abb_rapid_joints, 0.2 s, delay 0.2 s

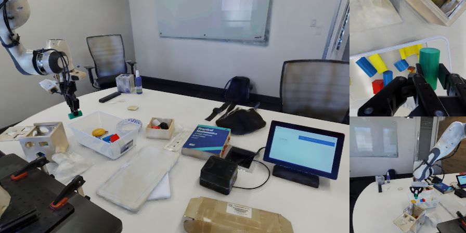R joints 37 35 -5 -116 6 151 42, 506 312 184, -1 1 -100, 28 96 0, 28. Camera -61 -625 642, 76 47 -45, 52 -86 -3
MoveAbsJ [37.0,34.7,-5.5,-116.3,6.1,151.1,42.1], vmax, fine, tool0;
g_MoveTo 28.0;

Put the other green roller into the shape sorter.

MoveAbsJ [45.3,27.5,-6.2,-127.5,4.5,155.1,50.2], vmax, fine, tool0;
g_MoveTo 0.1;
